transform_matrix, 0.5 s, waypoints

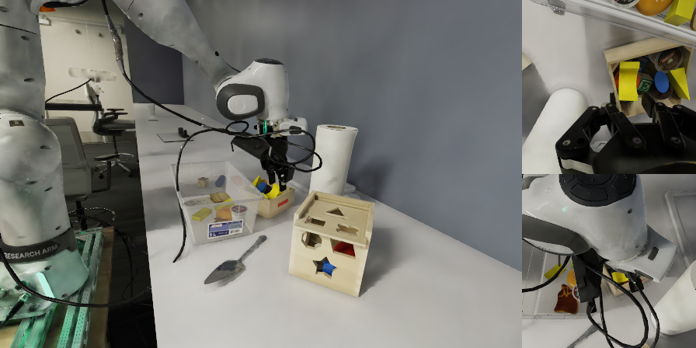R 575 -13 94, 23 14 -96, -19 98 10, 46. Camera 205 -629 374, 43 84 -33, 90 -44 5
matrix: -0.954 -0.190 0.231 0.575 -0.160 0.977 0.142 -0.013 -0.252 0.099 -0.963 0.094; gripper: 0.046

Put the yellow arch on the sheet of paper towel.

matrix: -0.951 -0.189 0.243 0.580 -0.160 0.978 0.136 -0.011 -0.263 0.090 -0.961 0.081
